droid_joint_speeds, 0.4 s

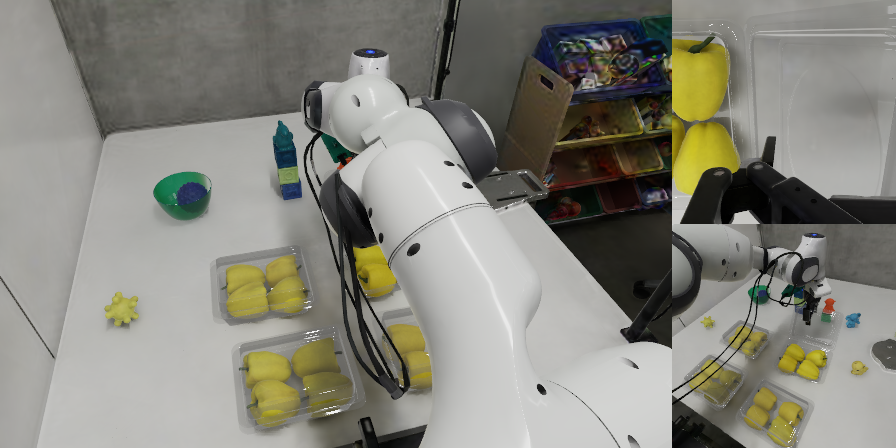R joints 10 72 -33 -52 36 119 70, 792 -94 147, 5 0 -100, 100 4 5, 87. Camera -112 214 860, 73 -19 -66, -26 -97 0

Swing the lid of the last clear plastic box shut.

[0.04, -0.09, -0.03, -0.10, -0.04, -0.11, -0.01, 0.00]
